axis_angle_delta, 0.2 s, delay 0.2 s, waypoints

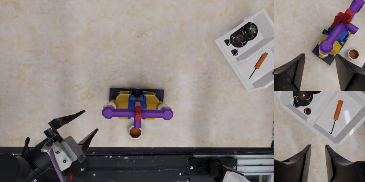R 385 -425 200, 54 -3 -84, -30 -94 -16, 28. L 262 138 278, 51 -74 -43, -82 -57 2, 58. Camera 401 23 783, -11 -3 -99, 0 -100 3

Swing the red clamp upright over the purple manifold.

right position: 0.0 -0.1 0.0; rotation: -0.18 0.90 -0.39 0.6; gripper: 2.9
left position: 1.1 4.9 -3.5; rotation: -0.20 0.29 0.94 5.5; gripper: 5.8
